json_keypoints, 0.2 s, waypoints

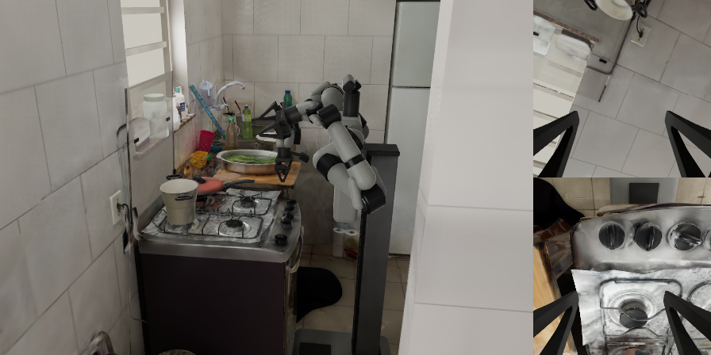R 249 -150 128, 0 0 -100, 1 100 0, 89. L 285 256 452, 93 -5 -37, -10 92 -38, 89. Camera 71 1790 832, 12 -93 -34, -99 -13 0
{"right": {"points": [249.5, -150.1, 247.7, 248.5, -204.8, 127.8, 249.7, -95.8, 127.6]}, "left": {"points": [174.0, 261.5, 495.9, 279.9, 306.1, 431.3, 291.1, 205.7, 472.3]}}

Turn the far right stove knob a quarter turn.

{"right": {"points": [246.3, -152.8, 240.8, 245.7, -187.5, 120.9, 246.5, -118.1, 120.8]}, "left": {"points": [174.0, 261.5, 496.0, 279.8, 306.4, 431.1, 291.1, 205.4, 472.4]}}
